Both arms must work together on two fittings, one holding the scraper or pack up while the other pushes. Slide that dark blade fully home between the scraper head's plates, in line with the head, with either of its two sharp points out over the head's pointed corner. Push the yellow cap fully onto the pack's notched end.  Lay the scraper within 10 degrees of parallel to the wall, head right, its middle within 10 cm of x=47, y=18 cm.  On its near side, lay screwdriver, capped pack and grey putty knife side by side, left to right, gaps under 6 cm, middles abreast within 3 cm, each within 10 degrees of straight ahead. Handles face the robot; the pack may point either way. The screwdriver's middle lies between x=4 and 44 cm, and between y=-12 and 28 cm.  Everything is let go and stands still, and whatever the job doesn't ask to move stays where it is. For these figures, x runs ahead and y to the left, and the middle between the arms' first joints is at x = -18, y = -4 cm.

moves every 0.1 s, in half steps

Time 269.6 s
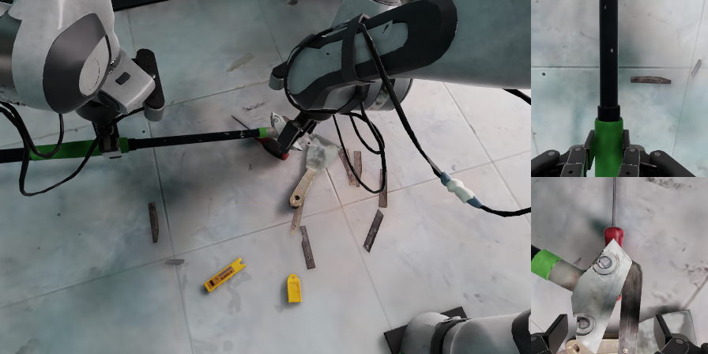C567 R509677343472595485564530571090e570536275 L423645324478597488530495405031e436532221

R506506495503504497500
R506504495
R507502498
R506498500
R504496501
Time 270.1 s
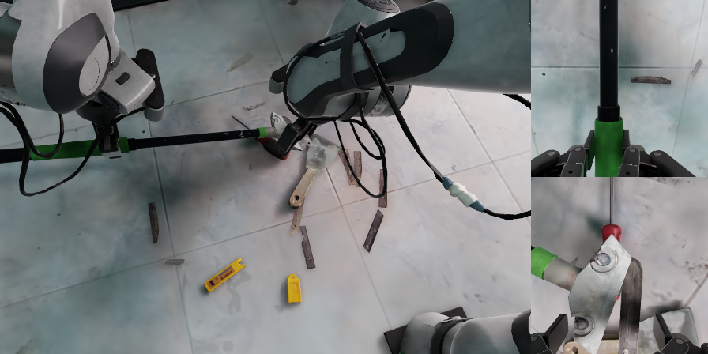C567 R509678343473595486566528570090e570536275 L423645324478597488530495405031e436532221

R504496501
R504496501
R504496501
R502496501
R504496501
R502496501
R502496501
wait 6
R499500496
R499498496
R494496494
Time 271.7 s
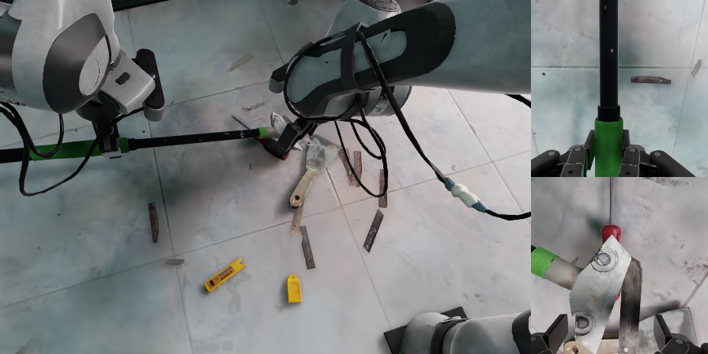C567 R509677343473596487566528570090e570536274 L423645324478597488530495405031e436532221

R490494493
R487492489
R483492488
R483492488
R481490488
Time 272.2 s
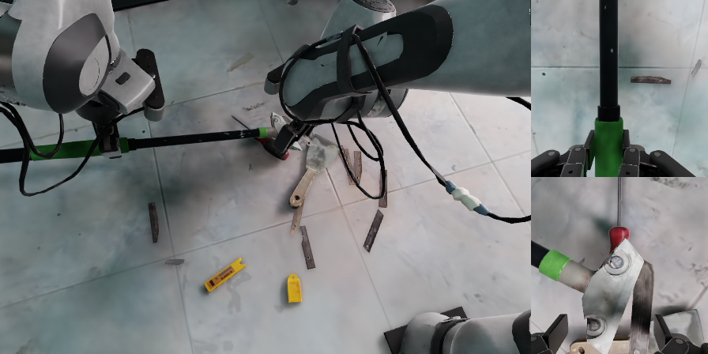C567 R507676341474596487565528570090e570536273 L423645324478597488530495405031e436532221

R481490488
R481492488
R483492488
R484494491
R484494491
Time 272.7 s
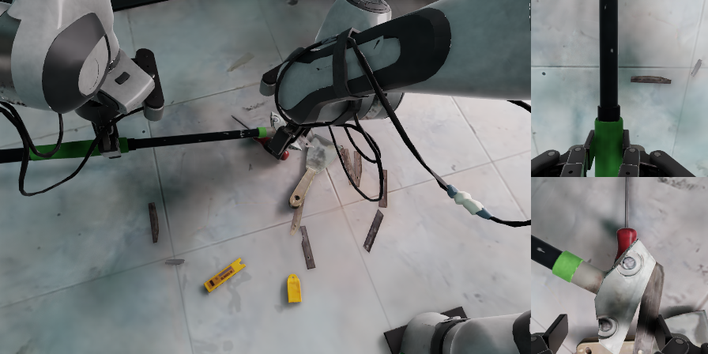C567 R505675340474596487565528571090e569535272 L422644324478597488530495405031e436532221

R483494493
R482494492
R482494492
R480492491
R480492491
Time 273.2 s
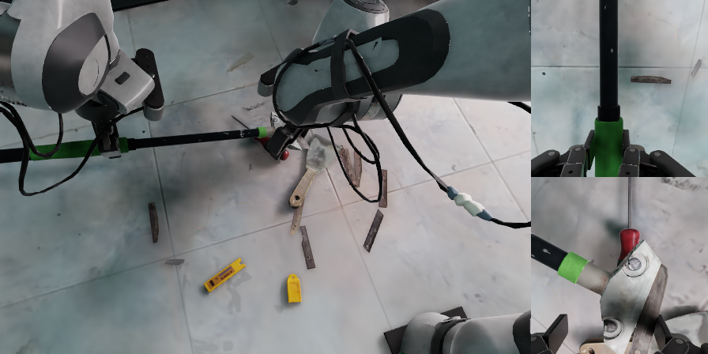C567 R504675339474596487565528570090e569535272 L422644324478597488530495405031e436532221

R480492491
R480492491
R480494491
R480494491
R482494492
R481494494
